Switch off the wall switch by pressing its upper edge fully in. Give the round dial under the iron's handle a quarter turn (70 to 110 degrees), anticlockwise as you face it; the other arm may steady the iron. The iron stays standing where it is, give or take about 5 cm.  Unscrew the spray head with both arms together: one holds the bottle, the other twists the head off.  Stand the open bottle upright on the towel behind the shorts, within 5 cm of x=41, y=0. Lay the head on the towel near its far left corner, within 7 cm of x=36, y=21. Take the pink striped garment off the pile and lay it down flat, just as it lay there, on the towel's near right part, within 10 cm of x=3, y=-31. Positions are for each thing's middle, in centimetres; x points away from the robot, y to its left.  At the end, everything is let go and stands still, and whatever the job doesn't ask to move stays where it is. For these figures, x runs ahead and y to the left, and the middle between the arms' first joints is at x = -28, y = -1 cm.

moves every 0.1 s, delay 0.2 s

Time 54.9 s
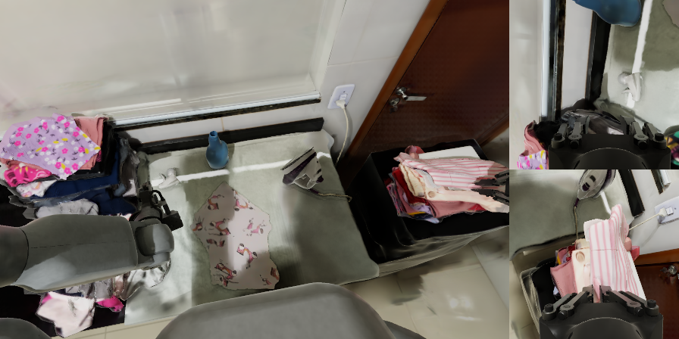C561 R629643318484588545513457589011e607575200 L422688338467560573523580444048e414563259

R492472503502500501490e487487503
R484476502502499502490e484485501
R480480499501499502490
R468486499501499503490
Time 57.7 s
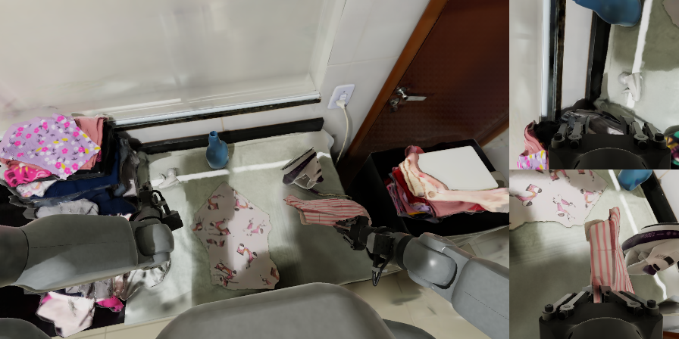C561 R560706310466582546514456589011e616577218 L422688338467560573523580444048e414563259

R493539477496499498490
R493535477496499498490
R493532478496498499490
R494529479496499499490e514522516
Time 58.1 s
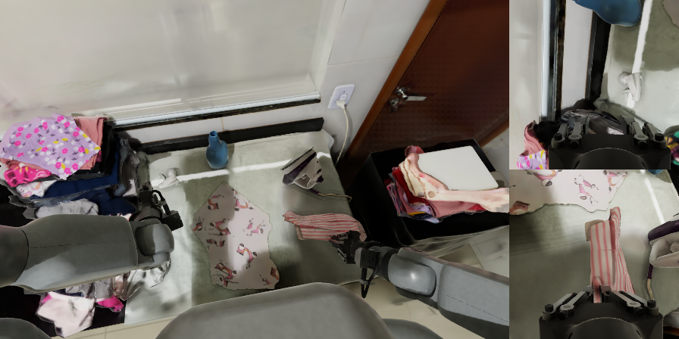C561 R559722302470586542510459591011e623585230 L422688338467560573523580444048e414563259

R496528480496499498490e513523514
R495523484497499498490
R495520486498499498490
R495515489
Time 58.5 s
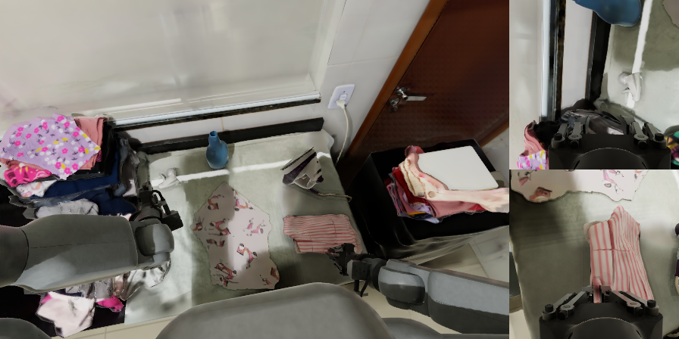C561 R559731296473588539507462592011e626591236 L422688338467560573523580444048e414563259

R495511490498500500490
R497506494
R497502498
R498500499
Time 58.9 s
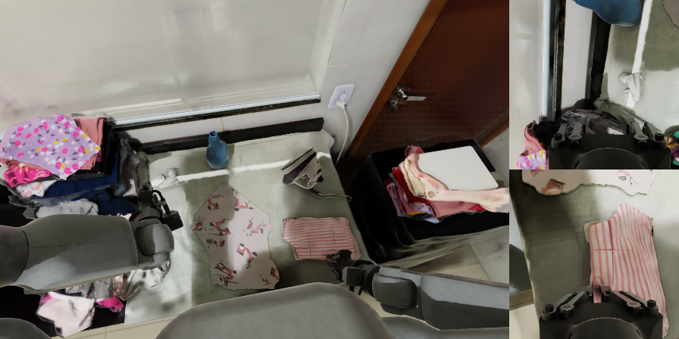C561 R559735293474589537506463593011e628595239 L422688338467560573523580444048e414563259

hold
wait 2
R499500499500500500525
R499500499500500500525
R499500500500500500520
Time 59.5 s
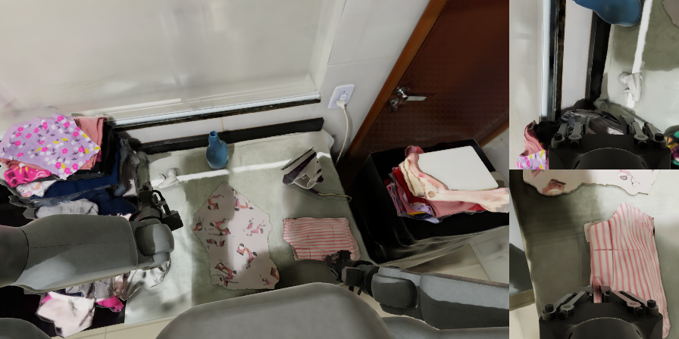C561 R559735293475589537506463593013e628595239 L422688338467560573523580444048e414563259

R499500499500500500506
hold
hold
hold
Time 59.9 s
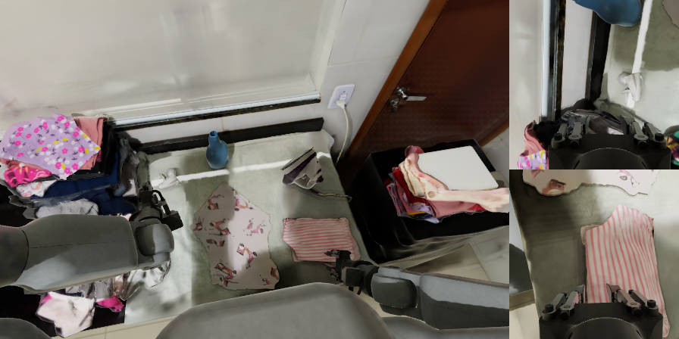C561 R558735293474589537507463593034e628595239 L422688338467560573523580444048e414563259

hold
hold
R504497500
R508493500
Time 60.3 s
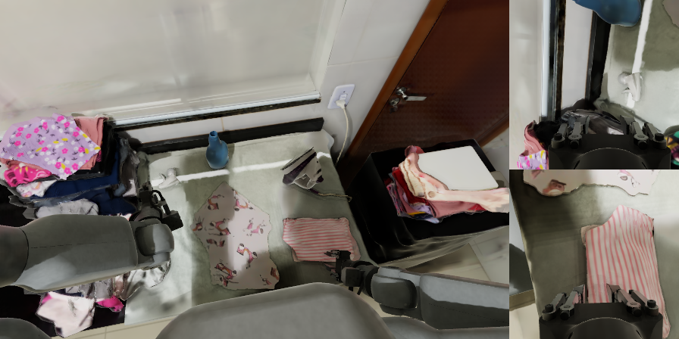C561 R558735293475589537507463593034e628594238 L422688338467560573523580444048e414563259

R519478501500500500500
R526464502501500501500
R527454506503501502500
R522450507504502503500
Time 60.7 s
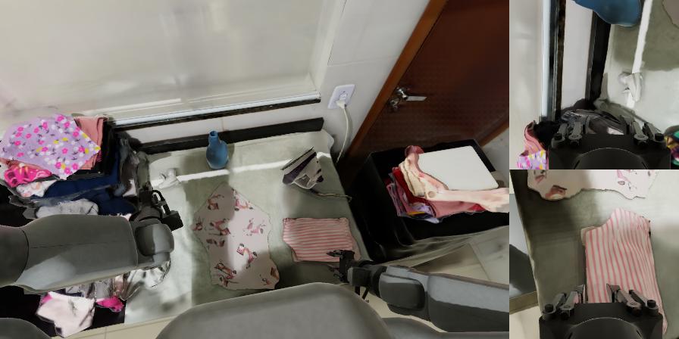C561 R561728292470588536507464593034e622584232 L422688338467560573523580444048e414563259

R516461507503502502500
R512474505
R506487504
R503495503e497499491
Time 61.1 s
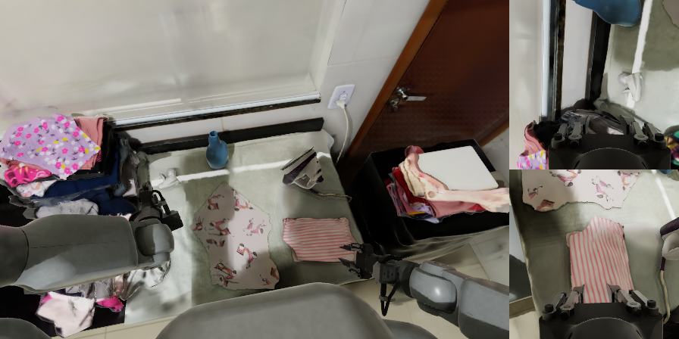C561 R566713294467586539510462592034e610570220 L422688338467560573523580444048e414563259

Re501502494
hold
hold
hold
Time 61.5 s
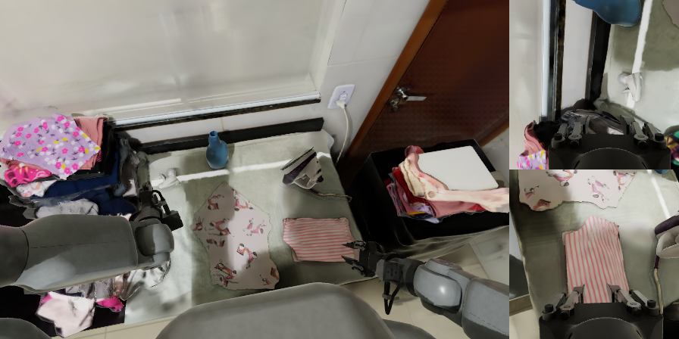C561 R567712295468586540510461592034e609569218 L422688338467560573523580444048e414563259

hold
hold
hold
hold
